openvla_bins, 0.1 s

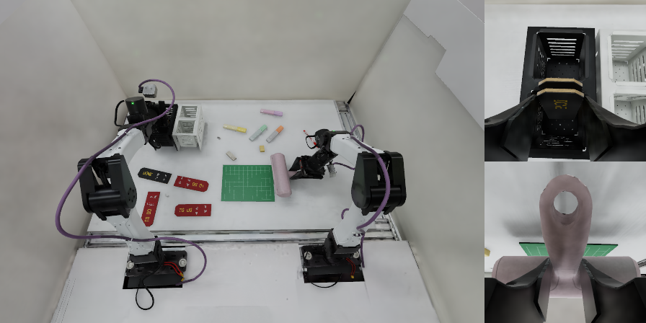R 211 52 901, -34 52 79, 7 85 -53, 29. L -345 -185 918, -1 -52 86, 100 0 1, 49. Camera 852, 0 -52 -85

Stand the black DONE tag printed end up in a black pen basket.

128 128 128 128 128 128 0 128 128 128 128 128 128 111
